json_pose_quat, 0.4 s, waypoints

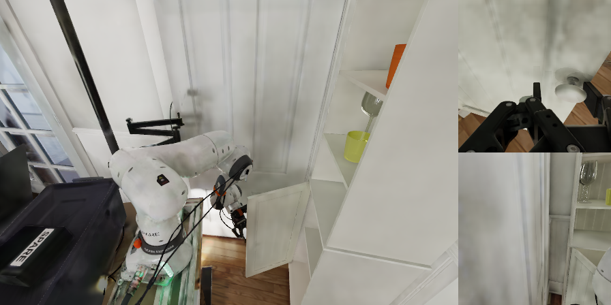R 314 262 -623, 39 -67 -63, -86 -50 0, 50. Camera 187 -360 355, 5 85 -53, 100 -8 -4
{"arm": {"position": [0.314, 0.262, -0.623], "rotation": [0.212, 0.783, -0.451, 0.373], "gripper": 0.050}}

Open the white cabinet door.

{"arm": {"position": [0.303, 0.268, -0.573], "rotation": [0.196, 0.801, -0.437, 0.360], "gripper": 0.054}}
